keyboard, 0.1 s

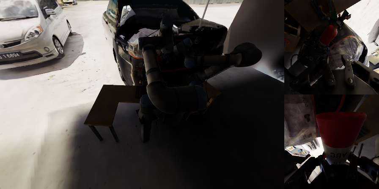R 173 514 991, -70 67 26, 31 61 -73, 71. L 149 354 943, 0 71 70, -87 -35 36, 49. Camera 1448, 0 71 70, 100 0 0

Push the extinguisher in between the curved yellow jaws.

R> x40 L> x1
